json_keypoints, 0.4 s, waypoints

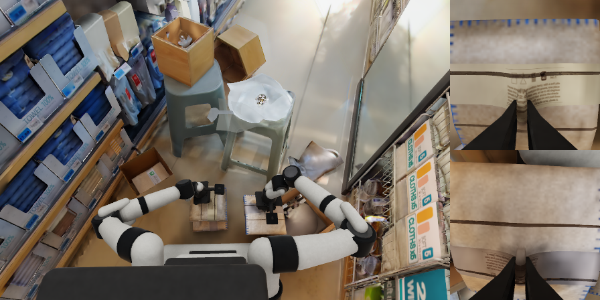R 292 -226 300, -14 0 -99, 0 100 0, 9. L 380 22 208, 0 -31 -95, -100 1 0, 9. Camera -99 -33 1359, 55 -2 -84, -3 -100 1
{"right": {"points": [309.7, -226.2, 418.9, 292.4, -240.6, 300.1, 292.5, -211.7, 300.1]}, "left": {"points": [380.3, 59.3, 322.0, 365.3, 22.0, 208.0, 394.3, 21.6, 208.0]}}

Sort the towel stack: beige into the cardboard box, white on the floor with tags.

{"right": {"points": [309.8, -225.7, 419.0, 292.5, -235.6, 300.2, 292.5, -215.6, 300.2]}, "left": {"points": [413.0, 131.8, 398.3, 407.7, 94.9, 283.8, 427.5, 97.6, 283.8]}}
